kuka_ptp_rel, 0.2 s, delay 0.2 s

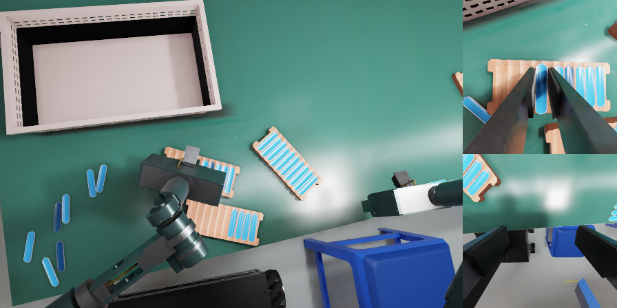R joints -71 72 100 -112 16 134 -4, 421 -426 116, -2 -2 -100, -1 -100 2, 80. L joints -124 -109 151 -62 -8 73 -41, 567 -41 40, 36 -23 -90, -39 -92 7, 13. Camera 444 3 797, 17 -17 -97, -15 -98 15

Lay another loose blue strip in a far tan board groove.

L: PTP_REL {A1 0.04, A2 -0.30, A3 0.09, A4 0.64, A5 0.15, A6 -0.41, A7 -0.10}
L: GRIP(8.7)
